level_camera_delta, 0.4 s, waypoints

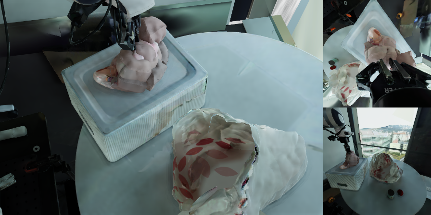R -74 625 553, 8 100 -2, 18 1 98, 30. Camera 890, 0 86 50, 100 0 0

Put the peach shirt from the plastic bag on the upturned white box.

R499521499499502497470
